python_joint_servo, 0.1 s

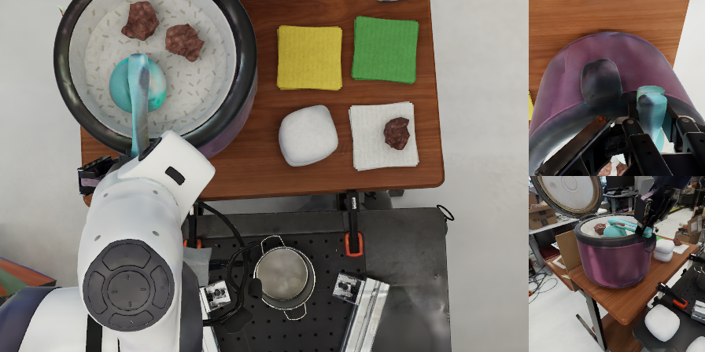R joints -5 -21 38 -163 34 169 1, 405 190 220, 38 14 -92, -6 99 13, 25. Camera 328 50 1003, 7 -2 -100, 0 -100 2
arm.servo_j([-0.080, -0.362, 0.671, -2.851, 0.595, 2.942, 0.013])
arm.gripper.move(0.025)

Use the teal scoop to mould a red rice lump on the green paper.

arm.servo_j([-0.055, -0.375, 0.651, -2.865, 0.605, 2.935, 0.000])
arm.gripper.move(0.000)
